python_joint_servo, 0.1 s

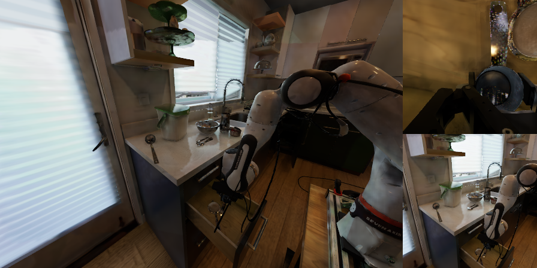R joints 10 47 -2 -126 12 174 76, 496 60 -278, 0 1 -100, 98 19 0, 54. Camera 234 582 377, 62 -69 -37, -74 -67 1
arm.servo_j([0.182, 0.819, -0.028, -2.204, 0.205, 3.042, 1.324])
arm.gripper.move(0.054)

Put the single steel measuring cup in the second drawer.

arm.servo_j([0.194, 0.810, -0.038, -2.206, 0.205, 3.029, 1.329])
arm.gripper.move(0.069)
